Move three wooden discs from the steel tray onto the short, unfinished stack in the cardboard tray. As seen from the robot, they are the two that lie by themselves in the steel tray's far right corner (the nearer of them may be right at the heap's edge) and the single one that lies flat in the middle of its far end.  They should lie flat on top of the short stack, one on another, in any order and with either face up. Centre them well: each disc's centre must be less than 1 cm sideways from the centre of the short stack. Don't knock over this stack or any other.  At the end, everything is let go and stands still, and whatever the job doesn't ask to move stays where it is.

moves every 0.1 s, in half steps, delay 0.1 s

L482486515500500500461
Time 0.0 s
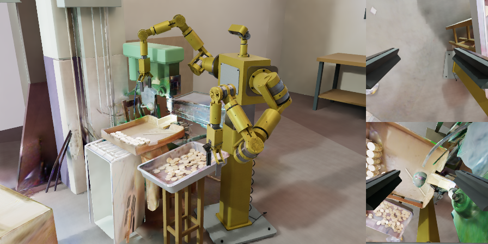C520 R437641796501600502541498591092e495524819 L539684585499600501465499594092e575636559

R500500504 L462470533500500500461
R500500504 L439452550502502501472e430444517
L424442561502504501492e422424520
L421434556
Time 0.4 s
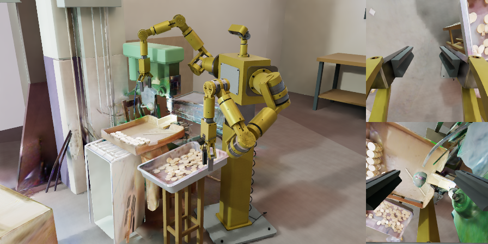C520 R437641796501600502541498591092e495524819 L529676593500600501464499593051e565629562

L422434561
L452462542e457452523
L483486517e492474499
L496496499
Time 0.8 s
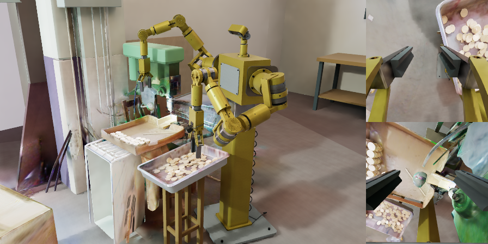C520 R437641796501600502541498591092e495524819 L519668601500600502465498594051e555619567

L499498504
L499498504
L499498504
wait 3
L495506502497498501500e497502503
L482520508494492500500e490504515
L469540514487484500500e480510531
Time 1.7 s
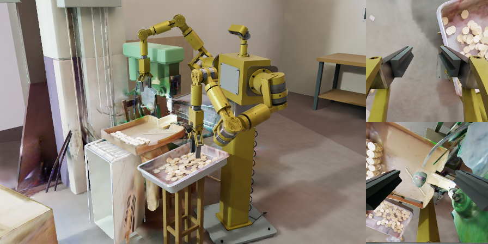C520 R437641796501600502541498591092e495524819 L517669601499600499463501593051e553619569

L457558523480480501500e471514545
L447574527474480505500e466518558
L438580530471480510500e463524570
L432582539468482518500e464526580
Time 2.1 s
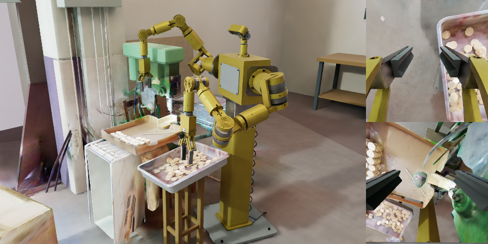C520 R437641796501600502541498591092e495524819 L505684605495598480446514583051e547622580

L427578547468488524500e467528588
L424570555470496529500e474530593
L424558566473502533500e481530591
L430544574477508534500e486528589
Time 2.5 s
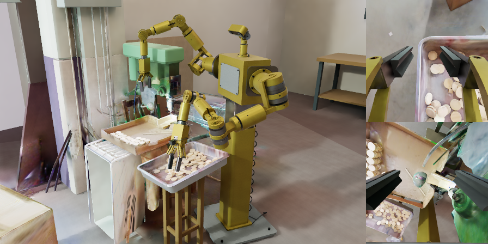C520 R437641796501600502541498591092e495524819 L487698616475587458436518575051e542628597

L438532581483512534500e492524578
L451522580489514530500e497520565
L467514565492512521500e501516549
L483508541496508511500e501510530
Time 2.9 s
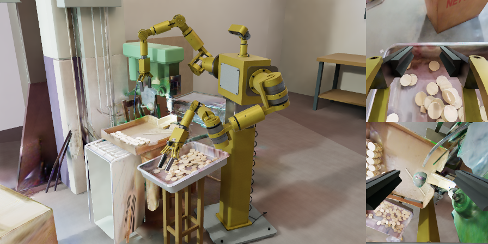C520 R437641796501600502541498591092e495524819 L475702631453575453439511578051e540632610

L496504518e500504511
L500502504
hold
hold
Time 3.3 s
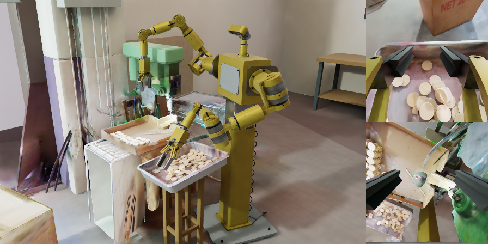C520 R437641796501600502541498591092e495524819 L475703633451574454440510579051e542635613

hold
L499540497e511520500
L500614487e532556501
L511630483e538564501
L514570484e521534501
L508518495
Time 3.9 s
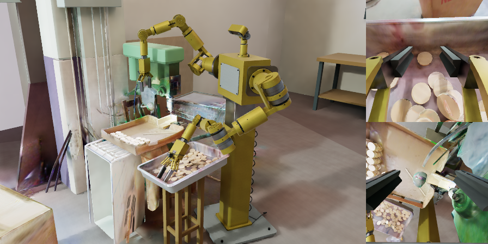C520 R437641796501600502541498591092e495524819 L475723632451574454441510580051e545642614

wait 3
L498502499
L498504499
L500504500
hold
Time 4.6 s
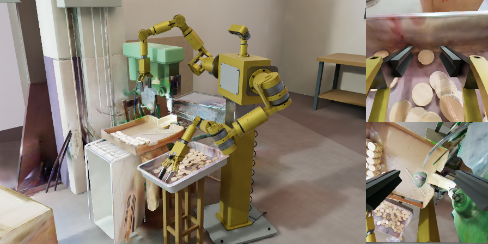C520 R437641796501600502541498591092e495524819 L475723631451574454440510579051e546642614

L500504500
L500506500
L501504498
L501504498
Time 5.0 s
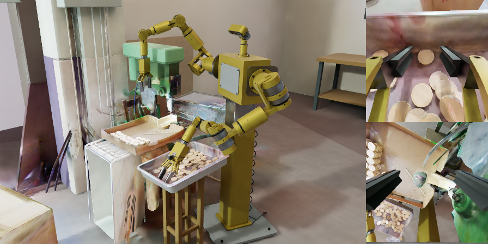C520 R437641796501600502541498591092e495524819 L475723631451574454440510579051e546643614

L500506500
L500504500
L500504500
L502504501
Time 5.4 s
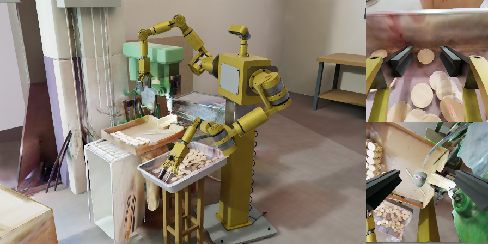C520 R437641796501600502541498591092e495524819 L475724631451574454440510579051e546643614

L501504498
L500504500
L502504501
L500504500
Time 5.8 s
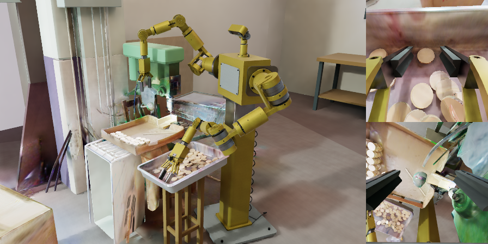C520 R437641796501600502541498591092e495524819 L475725631451574454440510579051e547643614

L500504500
L500504500
L502504501
L503504499
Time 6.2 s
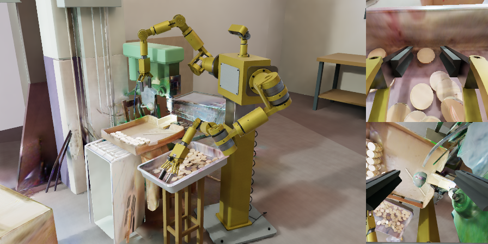C520 R437641796501600502541498591092e495524819 L475725631451574454440510579051e547643614

L500500500
L500500500
hold
hold
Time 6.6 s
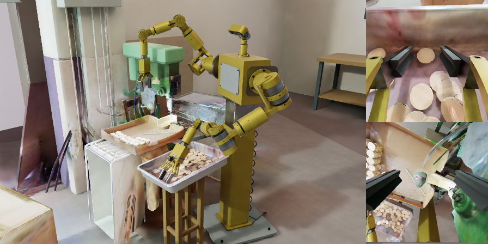C520 R437641796501600502541498591092e495524819 L475725631451574453440510579051e547643614

L502500501
L505500504
L503500503500500500467
L502500501500500500467
L500500500500500500477
L502502501500500500486
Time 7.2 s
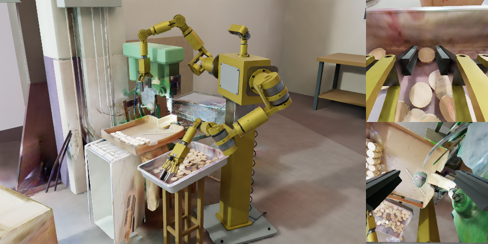C520 R437641796501600502541498591092e495524819 L475725632451573453440510579033e547643614

L500502500500500500486
L502502501500500500486
L501490503
L500478504
L493458514
L486442525
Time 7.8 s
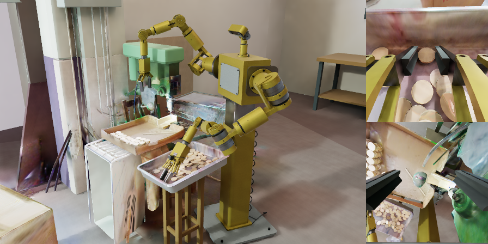C520 R437641796501600502541498591092e495524819 L476721632451574453439510579033e546642614

L478436541501516503490
L473436550502532505490
L474440546502534505490
L475442544500532504490
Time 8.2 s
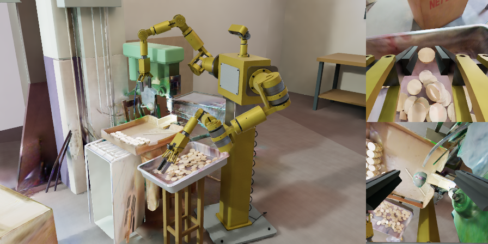C520 R437641796501600502541498591092e495524819 L471709642442573464455509589033e543637612

L472444547502532507490
L470446551502534507490
L473448550500534504490
L471448549500532504490
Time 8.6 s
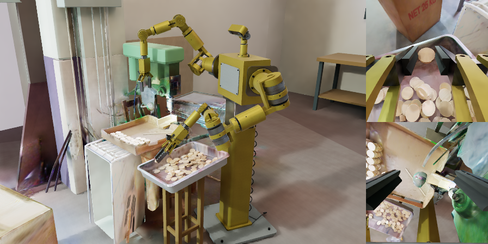C520 R437641796501600502541498591092e495524819 L466697654432571481480506598033e541631606

L470448551502532507490
L470450551502532507490
L471452549500532504490
L470450551500532504490
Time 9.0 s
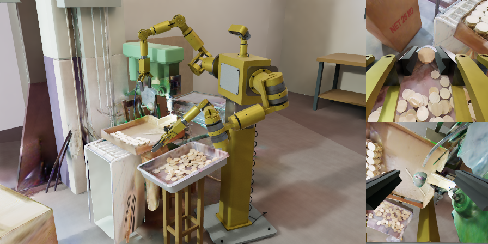C520 R437641796501600502541498591092e495524819 L460687667427569500506506600033e539625600

L468450552502532507490
L468452552502532507490
L469454550502532505490
L469452550502532505490
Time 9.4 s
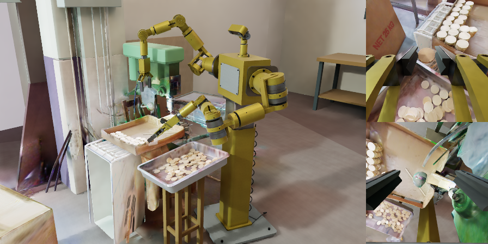C520 R437641796501600502541498591092e495524819 L454678681428566521532505595033e539618595

L469452550500530506490
L468452552500530506490
L467452554502532505490
L466452551502532505490
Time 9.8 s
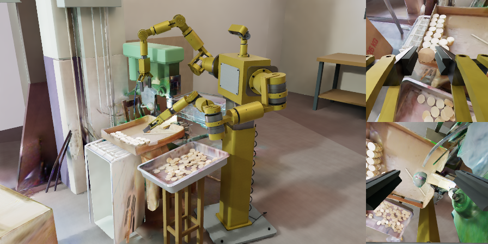C520 R437641796501600502541498591092e495524819 L448669694433563540555505583033e538610593

L478470524500516504490
L489488500
hold
hold
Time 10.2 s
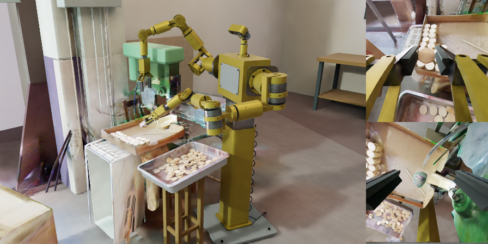C520 R437641796501600502541498591092e495524819 L445664696435561545561507579033e536606594

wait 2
L500508506e497498507
L495530524498502495490e490496528
L490556543497502490490e482494555
L484570560498500489490e479492580
L478574571495502490490e478490600
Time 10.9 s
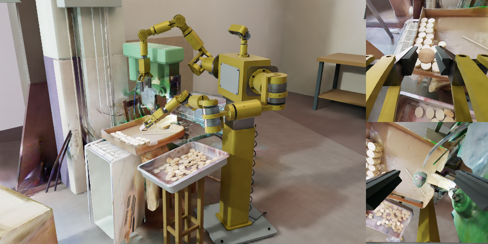C520 R437641796501600502541498591092e495524819 L443676704439566544561503579033e534605603

L471560579496500494490e483490613
L463540582e490490618
L458514585500500506490e500490615
L457488582502500511490e508490605
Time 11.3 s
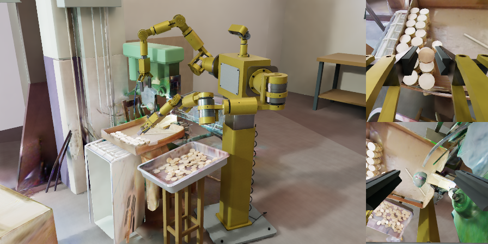C520 R437641796501600502541498591092e495524819 L435686720440568543560503580033e532603625

L461474575501502513490e511492591
L470468564502502511490e512494571
L483476541502502507490e510496542
L496488518e503498516
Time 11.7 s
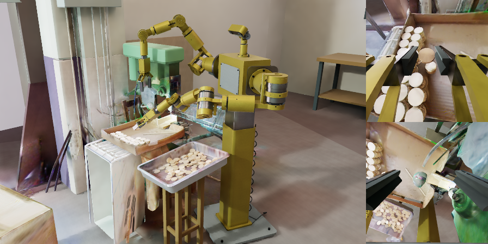C520 R437641796501600502541498591092e495524819 L428681732436562544561506579033e533602640

L500498504
hold
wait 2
L498532499e504524508
L502594501e516570525
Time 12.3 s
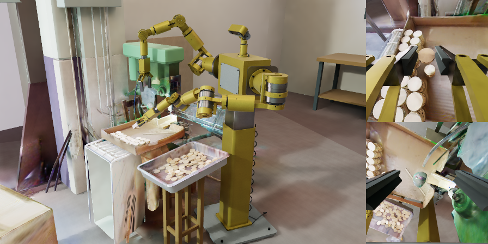C520 R437641796501600502541498591092e495524819 L427682732435562545561507579033e534605642

L509612503e521580529
L513566505e513542518
L507518503
hold
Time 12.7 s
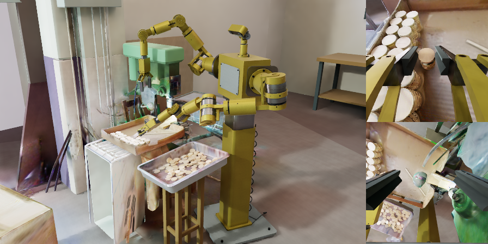C520 R437641796501600502541498591092e495524819 L429697732435562544561507579033e537614646

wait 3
L500502500
L500504500
L502506501
L500506500
L500504500
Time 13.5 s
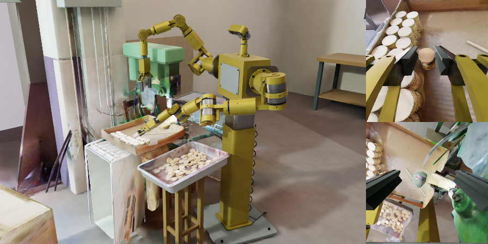C520 R437641796501600502541498591092e495524819 L429697732435562544561506579033e537614646

L500504500
L500506500
L500506500
L500506500
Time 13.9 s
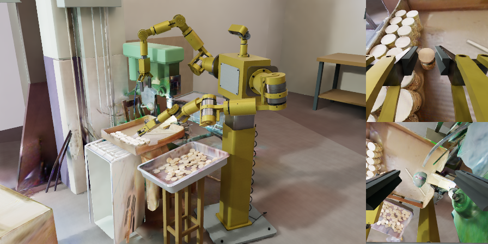C520 R437641796501600502541498591092e495524819 L429698732435562544560506579033e537615647

L502506501e501510496
L502504501
hold
hold
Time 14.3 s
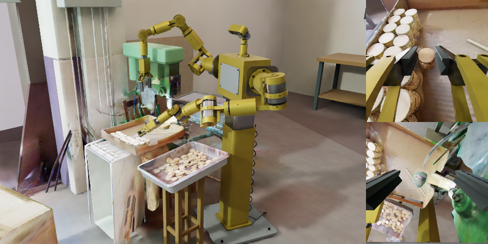C520 R437641796501600502541498591092e495524819 L429699733435562545561506579033e538616647

hold
L501500498499500502514
L499500497499500502511
L501494498500500500508
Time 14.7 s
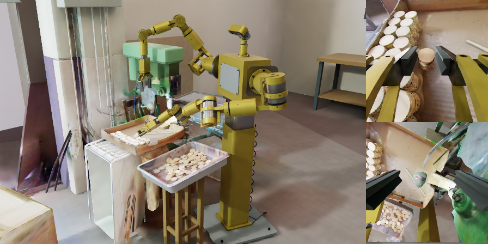C520 R437641796501600502541498591092e495524819 L429698733435562545561507579042e537616646

L500478500
L498462499
L498450499
L512434474501496498511
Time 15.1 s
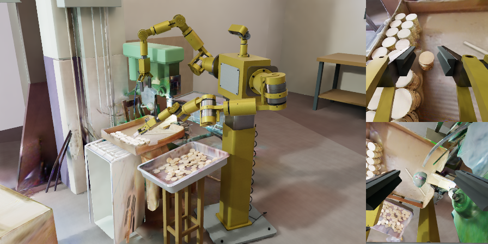C520 R437641796501600502541498591092e495524819 L430693733435562544561507579042e535611641

L525422450501492492511
L527418433503490493507
L528420429502490494500
L532426426502492494500
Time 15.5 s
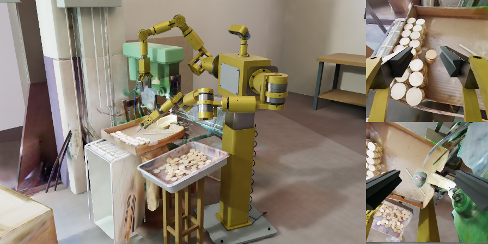C520 R437641796501600502541498591092e495524819 L438680721438567540556502583052e532599626

L530426426502490494500
L530428424502490494500
L532426426502490494500
L532428425502490494500
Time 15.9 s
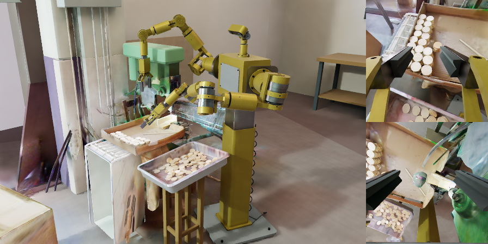C520 R437641796501600502541498591092e495524819 L447668705441572536550498586052e533587610

L532426426502490494500
L530426426502488494500
L530426426501490496500
L512450457502494501500
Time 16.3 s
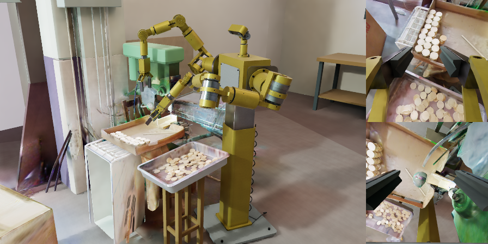C520 R437641796501600502541498591092e495524819 L457657689444577532544494590052e536577599

L490472488
L489486500
L491486501
L491486501
L491488501
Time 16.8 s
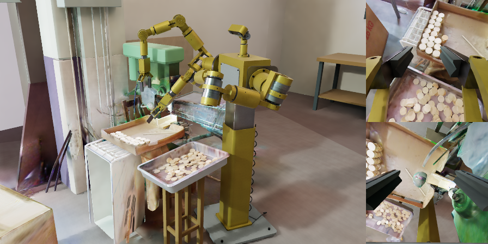C520 R437641796501600502541498591092e495524819 L457654687443576532543494590052e538574595

L496494500
L497496501
hold
hold
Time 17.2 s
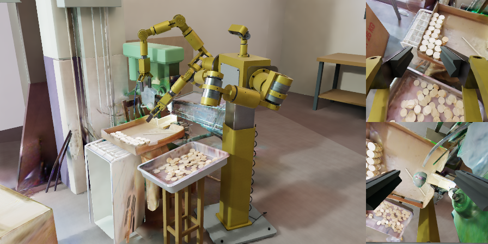C520 R437641796501600502541498591092e495524819 L456653687442575532543494590052e538576595

hold
L499506497e500508496
L494530493503500499500e496534488
L492562488e493566478
L497592480503502499500e494596470
L504618472505502498500e504618461
